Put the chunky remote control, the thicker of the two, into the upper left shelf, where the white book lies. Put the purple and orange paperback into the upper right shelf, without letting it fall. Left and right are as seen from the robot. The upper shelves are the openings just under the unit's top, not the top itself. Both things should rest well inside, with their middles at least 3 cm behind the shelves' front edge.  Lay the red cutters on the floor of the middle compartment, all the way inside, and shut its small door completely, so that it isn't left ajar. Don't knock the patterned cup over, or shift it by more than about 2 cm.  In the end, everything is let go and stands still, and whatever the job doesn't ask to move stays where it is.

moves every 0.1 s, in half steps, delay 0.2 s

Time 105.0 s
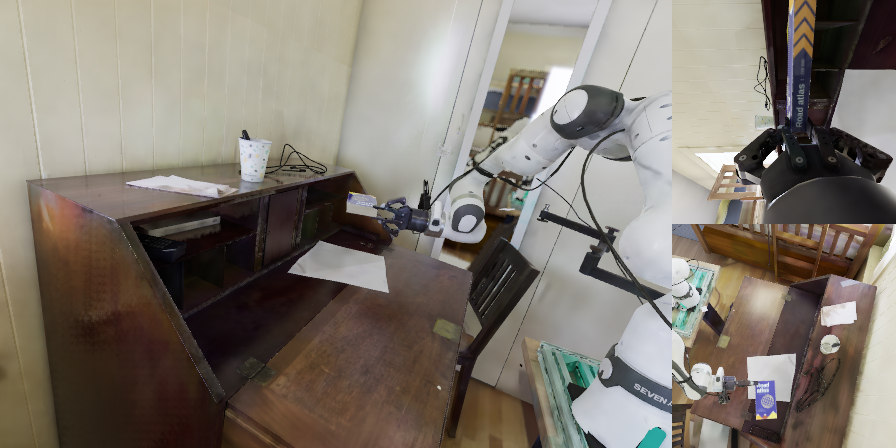C519 R543571509401501514500600499032e637482423

R492508525
R494508521
R495506518
R498506517
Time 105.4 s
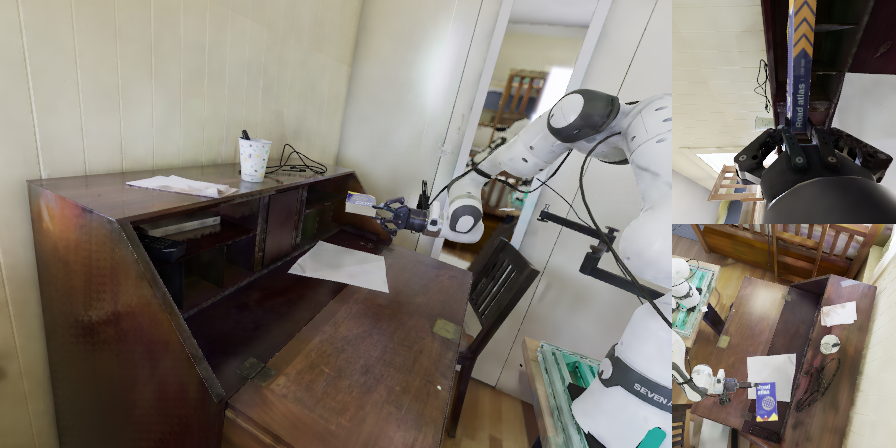C519 R542571511401500514500600499032e636484424

R498506517
R497506514
R497506510
R497504505
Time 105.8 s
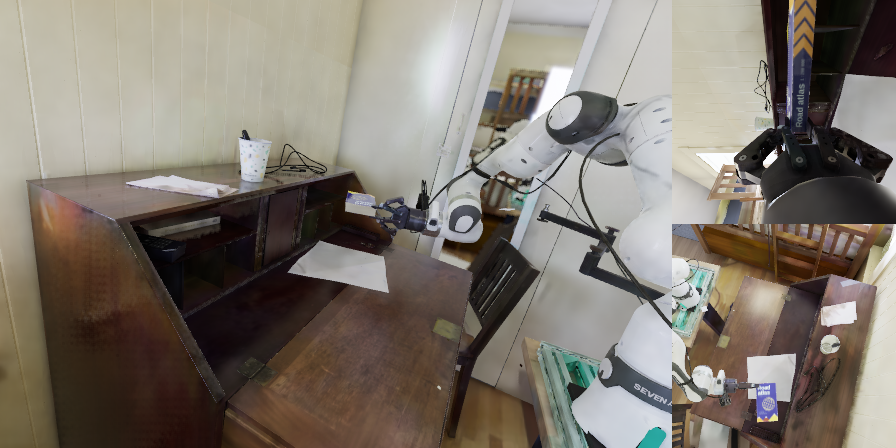C519 R542572512401500514500600500032e636485425

hold
hold
R498494499
R501494498
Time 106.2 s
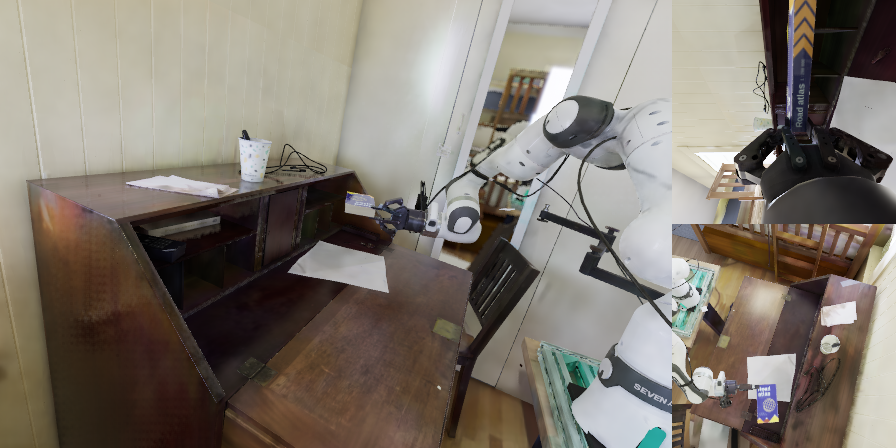C519 R542573513401500513500600500032e636487426

R503496499
R505496498
R505498498
R504498497
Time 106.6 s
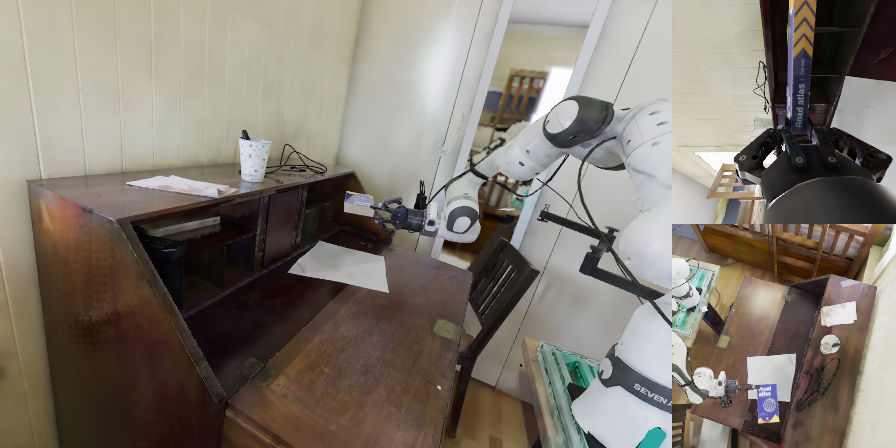C519 R541572513401500513500600500032e636487426

R502498496
R500498496
R500500496
R500500496
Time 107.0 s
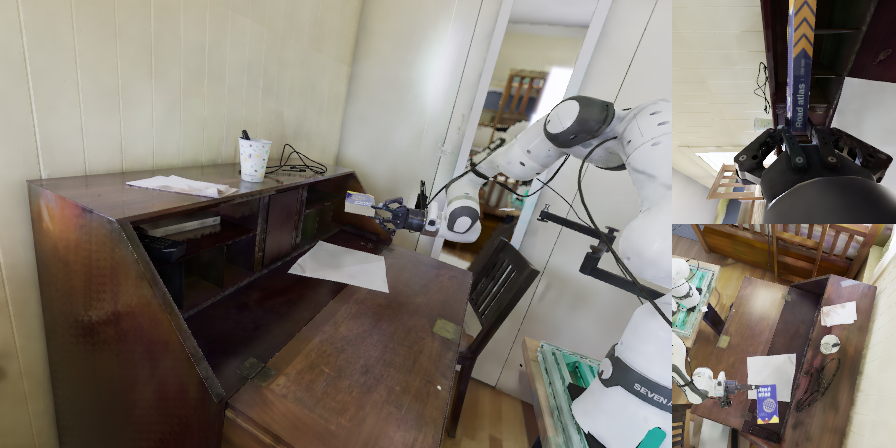C519 R542572514401500513500600500032e637487426

R500500496
R500500496
R500500496
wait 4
R476498512
R449502525
R430504536
R410508548
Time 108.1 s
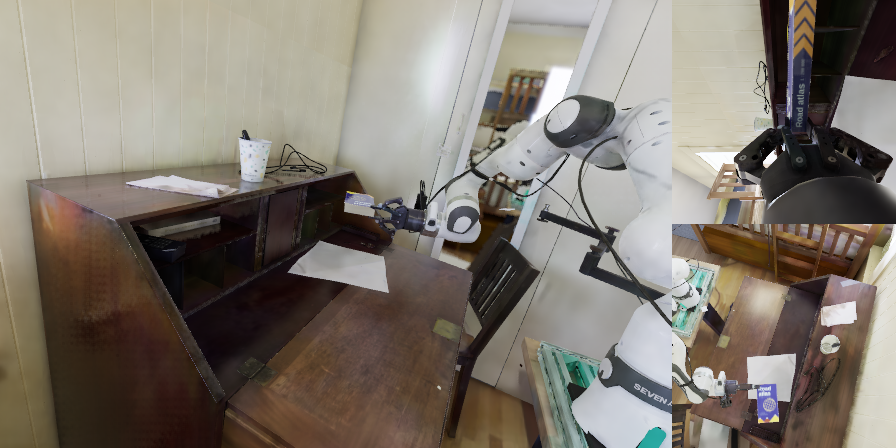C519 R541572513401500513500600500032e636487426

R400514559
R404520563
R404522568498504504490
R407524571499504506490
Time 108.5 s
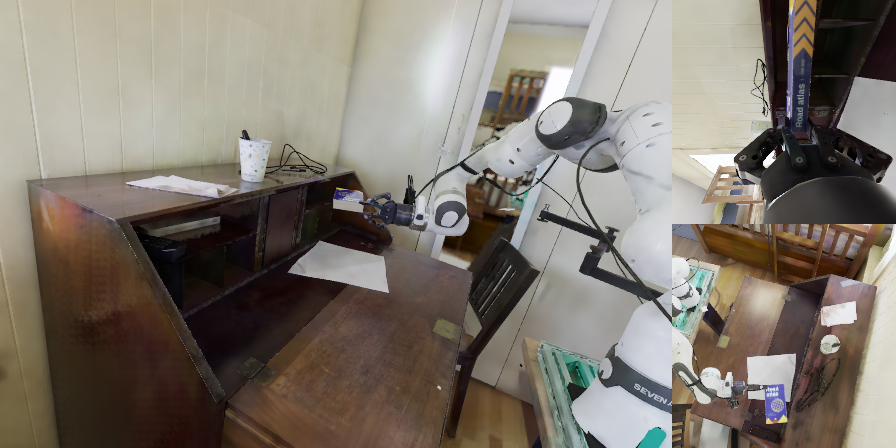C519 R530571516401502512502600501032e631490427

R411522569499504506490
R408524570499504506490
R413526565500504504490
R419526562
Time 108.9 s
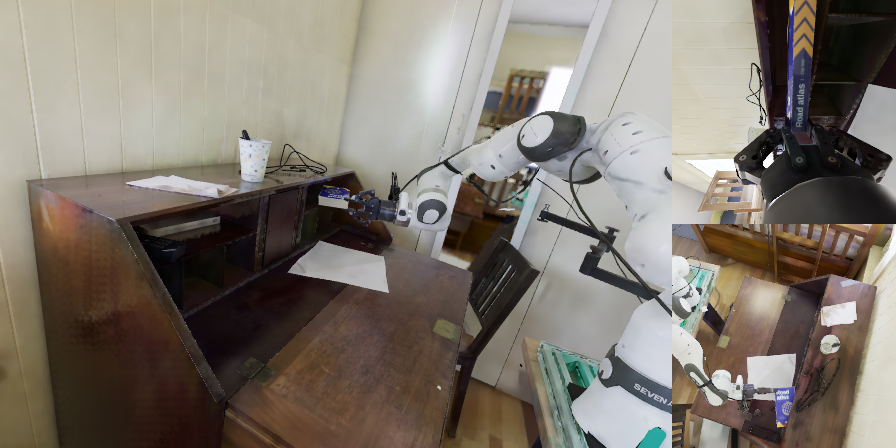C519 R517572522401502512502600500032e624498428

R442526547
R451528542
R458530537
R462532534
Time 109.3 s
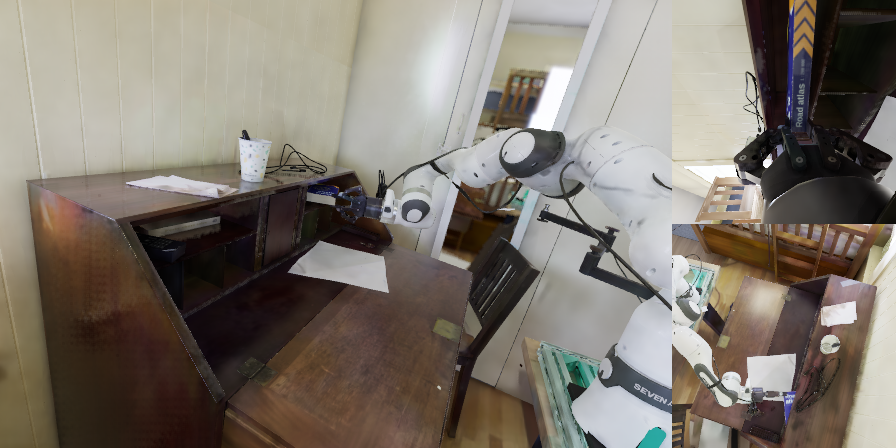C519 R507572528401501513501600500032e618508429

R463532528
R467532521
R471534517
R477538513
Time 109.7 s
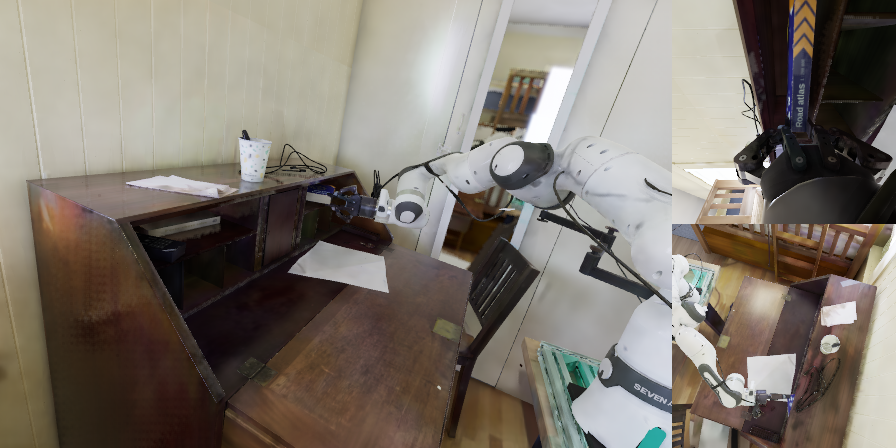C519 R503573532401500514500600499032e615515429

R481540511
R482544509
R483540507
R485534503
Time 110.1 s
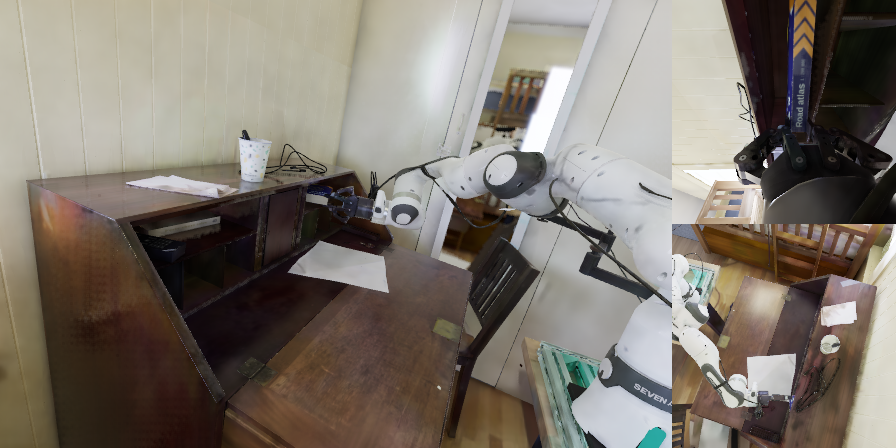C519 R501575533401500514500600500032e613520429

R486528502
R488524501
R489524499
R489524499
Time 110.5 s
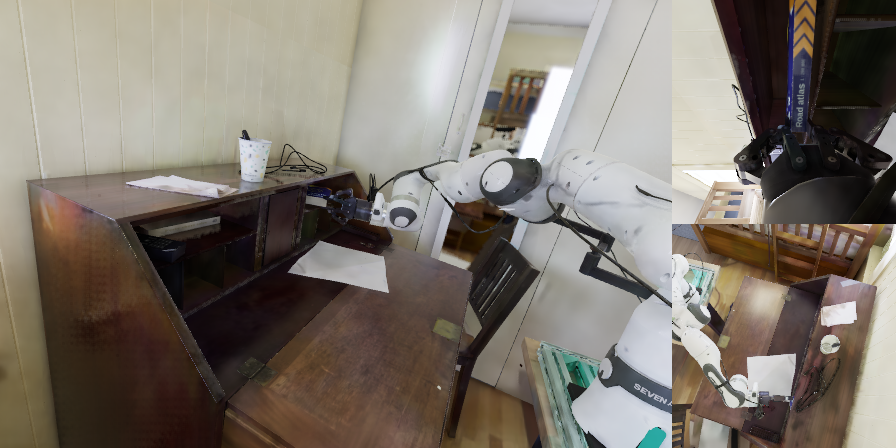C519 R500576534401499514499600500032e612524429

R489520499
R492508503
R498502504
hold
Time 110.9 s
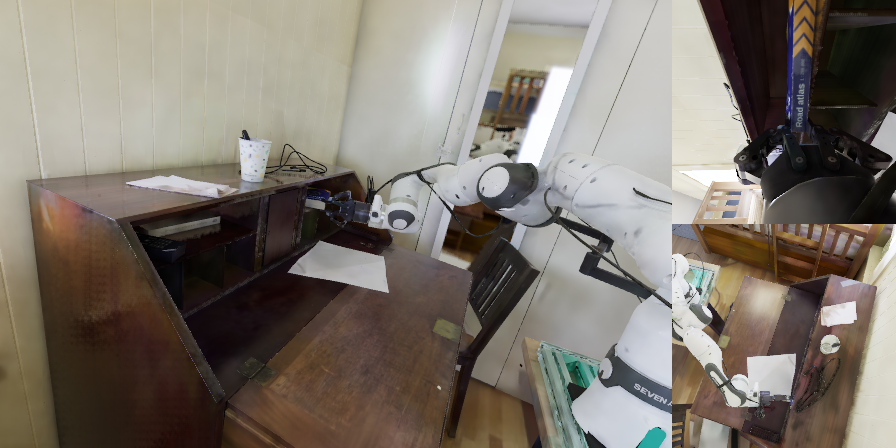C519 R499579533401500513500600500032e611527428

R504500502
R504500500
R504500500
R504500500
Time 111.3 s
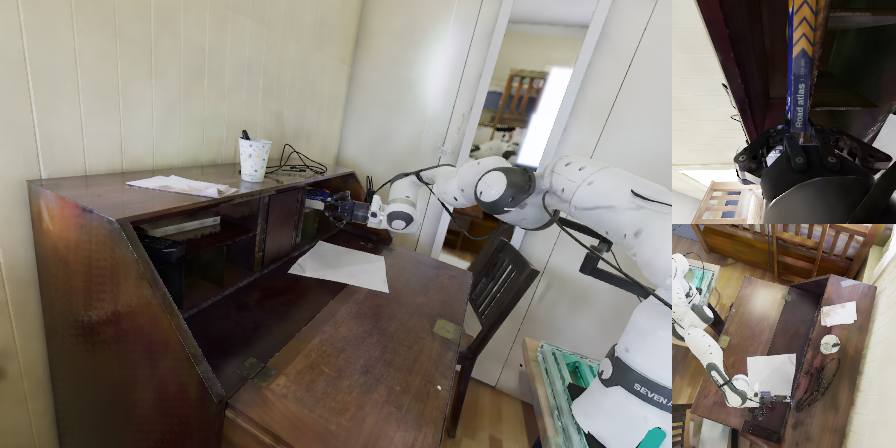C519 R499579534401500513500600500032e610528428

R504500500
hold
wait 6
R499500497500500500526
R499500497500500500526
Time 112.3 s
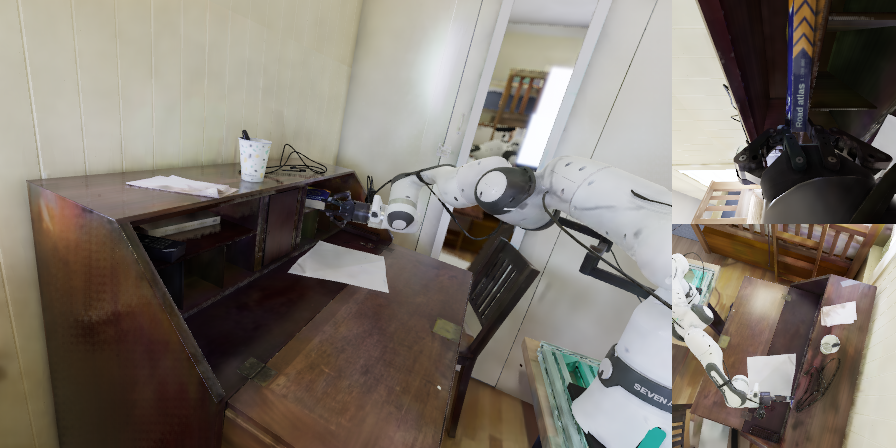C519 R499579534401500513500600500032e610528428

R499500497500500500526
R497500496500500500518
R497500496500500500509
R497500496
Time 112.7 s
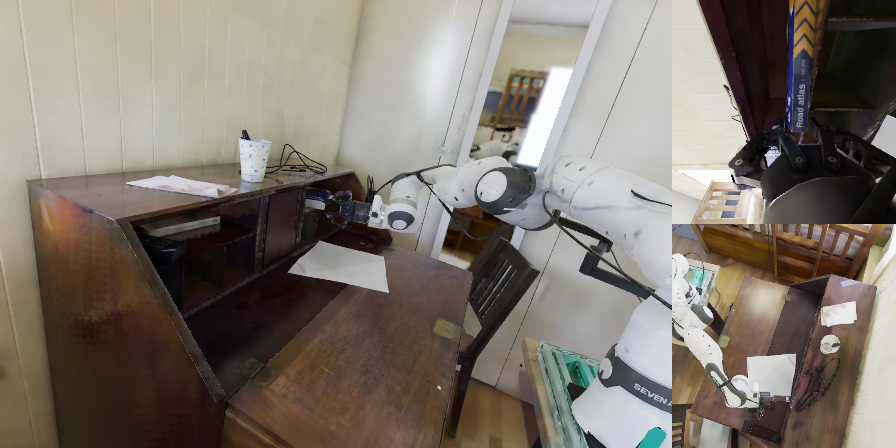C519 R500579534401500513500600500057e610528428

R497500496
R497498496
R497498496
R497496496
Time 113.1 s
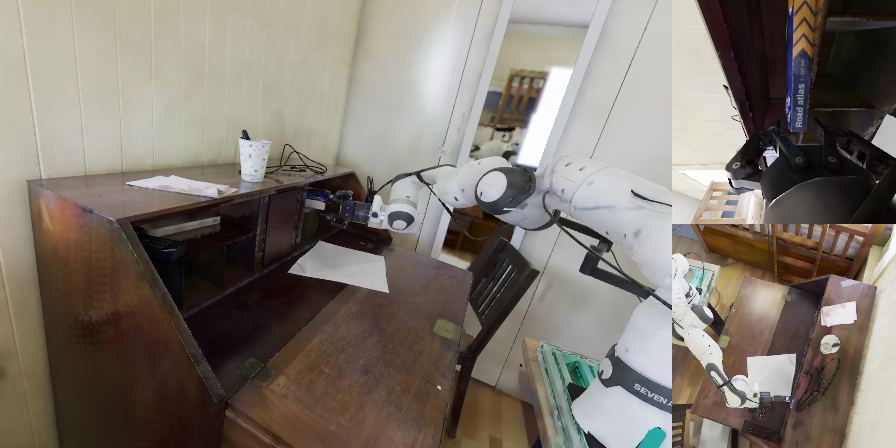C519 R500580534401500513500600500058e610528428

R496496498
hold
R529498492
R557500485
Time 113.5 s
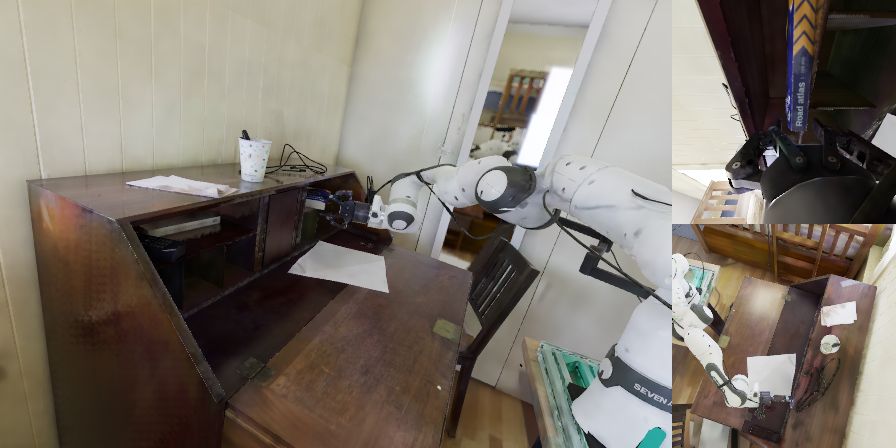C519 R499579534401501513501600500058e611526428

R572498483
R583488482496502503513
R578482479496502503513
R567480478496502503510
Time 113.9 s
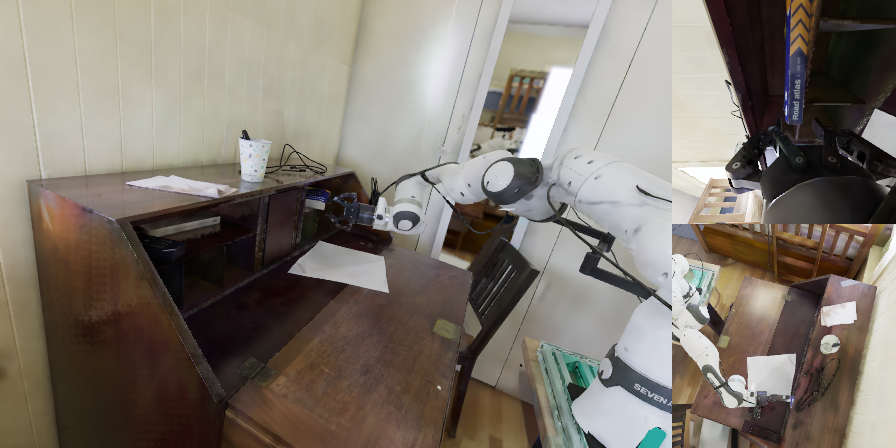C519 R507580532401501512501600501060e615520430

R549480480
R538482483498504504517
R531482487499504502517
R527484491498504504514
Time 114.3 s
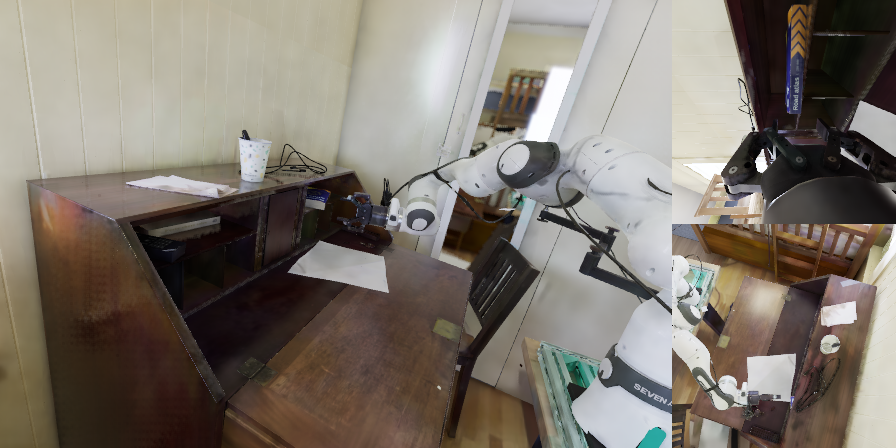C519 R515579530401501512501600501072e621512431

R527484496498504504505
R525484499
R524484501
R523484503
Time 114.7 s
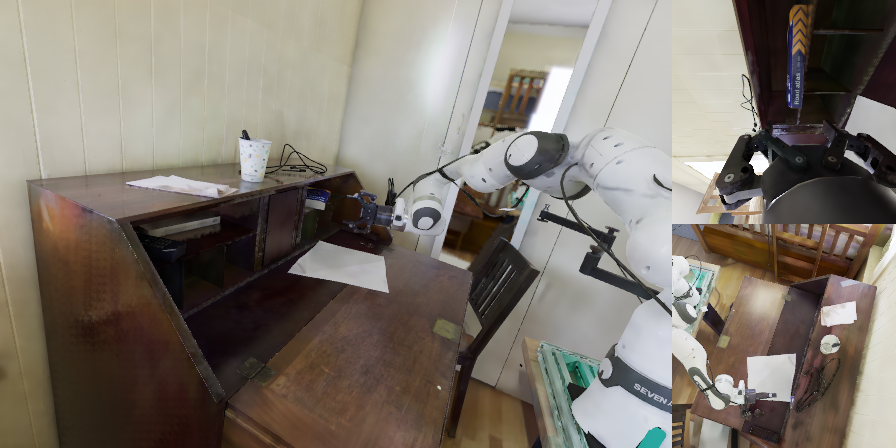C519 R519578527401502512502600500088e623507431

R520484506
R514486507
R509488509
R503490511
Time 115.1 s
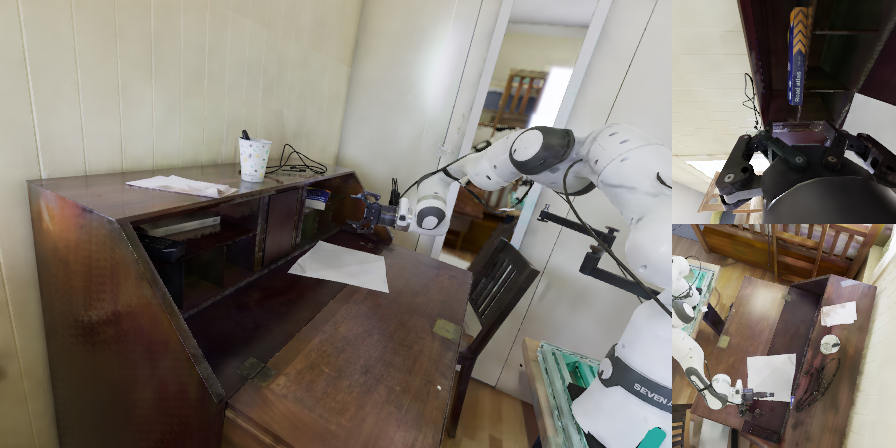C519 R522577526401502512502600500088e625504430

R503490513
R503490513
R503492513
R503496508
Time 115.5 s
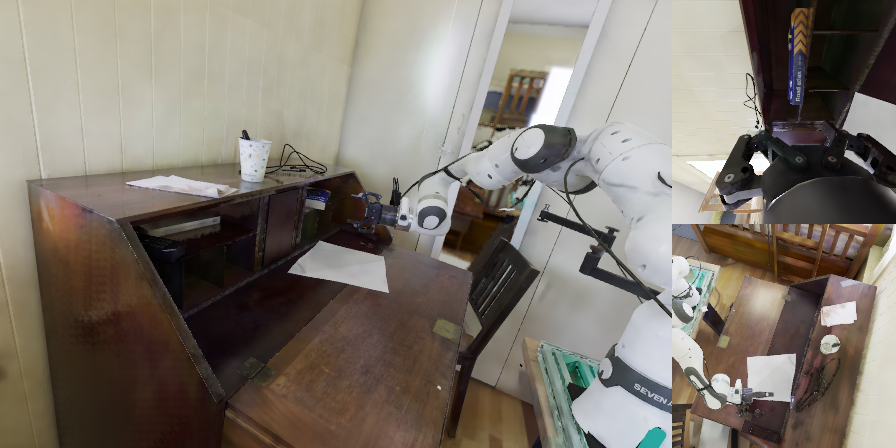C519 R522576526401501512501600500088e625504430

R502498505
R500500504
hold
hold
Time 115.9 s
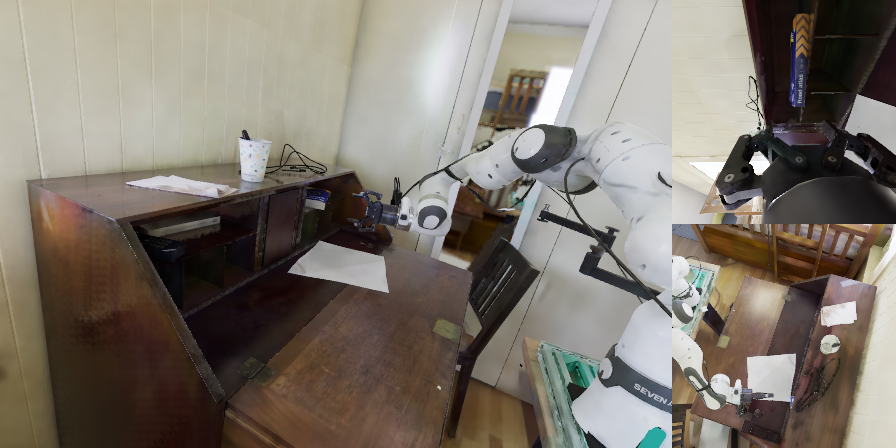C519 R522575527401500514500600500088e626504430

hold
hold
hold
hold
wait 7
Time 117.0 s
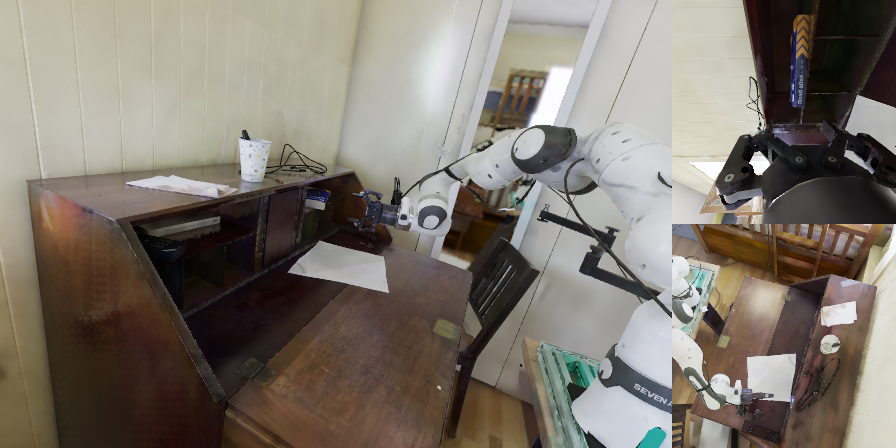C519 R522575527401500514500600500088e626504430

done
